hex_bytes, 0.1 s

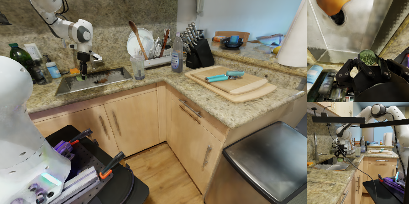R -515 304 833, -30 93 -21, 56 0 -83, 56. Camera 513, -3 55 84, 100 6 0

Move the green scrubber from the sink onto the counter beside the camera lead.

7517F683C837801890D0A
